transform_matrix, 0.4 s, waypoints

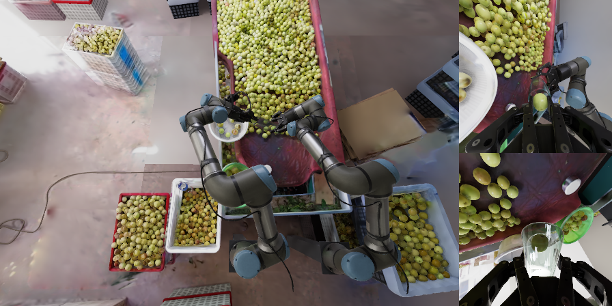R 724 95 234, -31 78 -54, -94 -17 29, 62. L 734 204 321, -4 -83 -55, 0 -55 83, 33. Camera 205 330 1432, 28 1 -96, 2 -100 0
right matrix: -0.136 -0.942 -0.307 0.724 -0.601 -0.168 0.782 0.095 -0.788 0.290 -0.543 0.234; gripper: 0.062
left matrix: 0.999 -0.004 -0.044 0.734 -0.039 -0.551 -0.833 0.204 -0.021 0.834 -0.551 0.321; gripper: 0.033

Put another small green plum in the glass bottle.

right matrix: -0.137 -0.942 -0.306 0.724 -0.601 -0.167 0.782 0.095 -0.788 0.291 -0.543 0.233; gripper: 0.021
left matrix: 0.999 -0.002 -0.042 0.734 -0.036 -0.550 -0.834 0.206 -0.022 0.835 -0.550 0.322; gripper: 0.041
